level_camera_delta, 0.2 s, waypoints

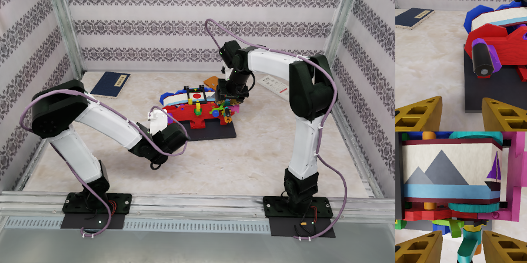R 101 682 877, -21 93 32, 98 18 12, 34. L -130 727 770, -10 36 93, 100 2 10, 33. Camera 820, 0 69 73, 100 0 0

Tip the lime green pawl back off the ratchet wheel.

R500508500500501500500 L500500500500500500501
